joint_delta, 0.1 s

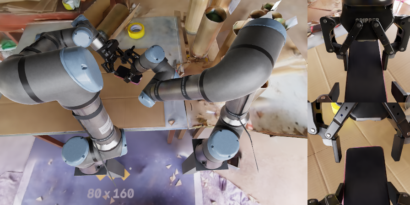R joints -36 -104 -125 -6 94 -6, 439 113 121, 27 50 -82, 88 -47 0, 75. L joints -78 -101 -107 -87 64 136, 461 147 144, -27 -51 -82, -88 47 0, 88. Camera -159 -20 928, 45 -1 -89, -4 -100 -1

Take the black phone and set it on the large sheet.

R500500500500500500460 L501494493512501500500
